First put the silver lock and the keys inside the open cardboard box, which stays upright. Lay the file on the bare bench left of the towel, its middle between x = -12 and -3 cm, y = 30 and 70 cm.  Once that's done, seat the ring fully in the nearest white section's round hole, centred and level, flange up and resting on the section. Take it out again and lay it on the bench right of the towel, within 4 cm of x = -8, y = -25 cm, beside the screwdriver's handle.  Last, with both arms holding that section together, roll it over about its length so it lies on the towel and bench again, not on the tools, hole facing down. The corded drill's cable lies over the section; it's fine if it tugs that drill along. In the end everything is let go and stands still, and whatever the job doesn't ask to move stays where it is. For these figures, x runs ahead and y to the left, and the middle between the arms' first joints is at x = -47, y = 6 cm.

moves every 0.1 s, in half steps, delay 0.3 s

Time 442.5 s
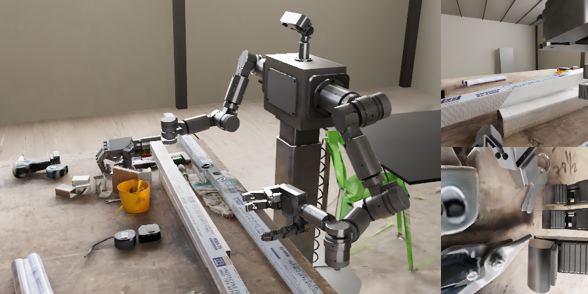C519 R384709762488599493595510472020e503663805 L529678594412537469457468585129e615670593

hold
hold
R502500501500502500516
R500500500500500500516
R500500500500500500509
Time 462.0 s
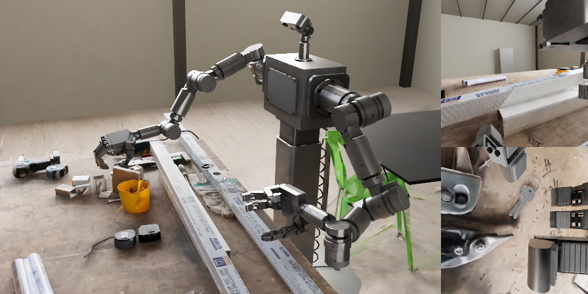C519 R386701759493599492600506496046e477615795 L529678594412537469457468585129e615670593

R497504503
R497504503499498502500
R497504503e498512525
R497504503500496500500
R497502503
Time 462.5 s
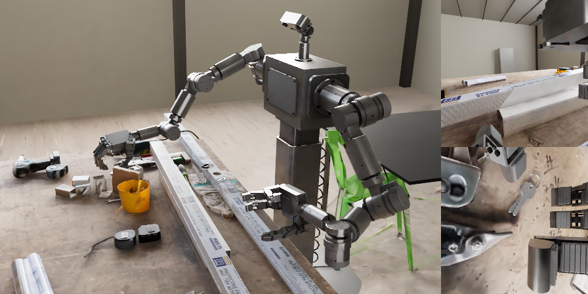C519 R385702760492599491600508499046e477618799 L529678594412537469457468585129e615670593

R496502505499498502500
R497504503
R497504503499496502500
R497504503e502516526
R495504507
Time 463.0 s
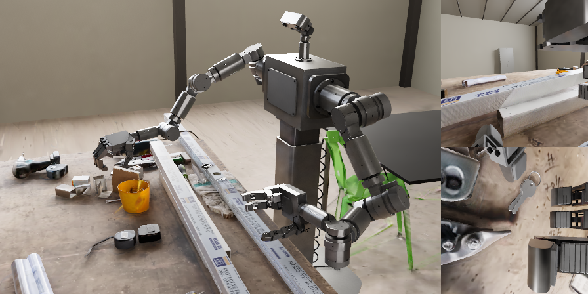C519 R385703761492599490600508501046e477621804 L529678594412537469457468585129e615670593

hold
hold
hold
hold
hold
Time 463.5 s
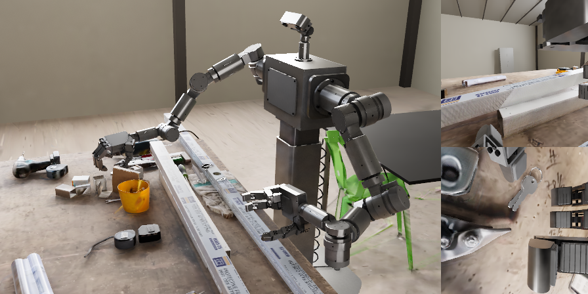C519 R384704761491599490600509503046e477624807 L529678594412537469457468585129e615670593

R500504500
R499508502499498502500
R499510504e507524517
R496510505
R497508503
R499504502
R500504500500500500496
